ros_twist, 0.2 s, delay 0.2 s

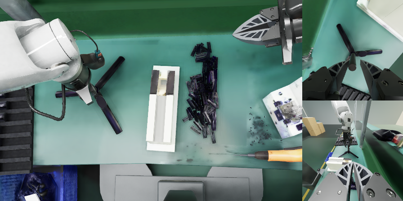R 404 -120 287, -1 90 -43, 100 1 0, 0. L 346 244 109, -2 1 -100, -86 -50 1, 40. Camera 146 -2 865, 21 10 -97, 2 -100 -10

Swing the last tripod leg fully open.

right_twist: {linear: {x: 0.000, y: 0.000, z: 0.000}, angular: {x: 0.00, y: 0.00, z: 0.00}}
right_gripper: {position: 0.000}
left_twist: {linear: {x: -0.002, y: 0.002, z: 0.046}, angular: {x: 0.00, y: 0.01, z: 0.00}}
left_gripper: {position: 0.040}
